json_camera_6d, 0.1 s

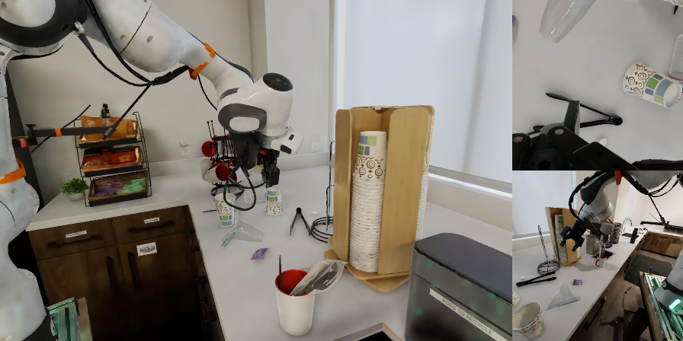R 26 16 862, -6 63 78, -29 -76 59, 89. Camera 501, -5 -97 -25
{"arm": {"position": [0.026, 0.016, 0.862], "rotation": [-0.955, 0.190, -0.229, -0.292, -0.756, 0.585], "gripper": 0.089}}

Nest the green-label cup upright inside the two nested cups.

{"arm": {"position": [0.050, -0.007, 0.961], "rotation": [-0.990, -0.141, -0.008, 0.124, -0.898, 0.421], "gripper": 0.089}}
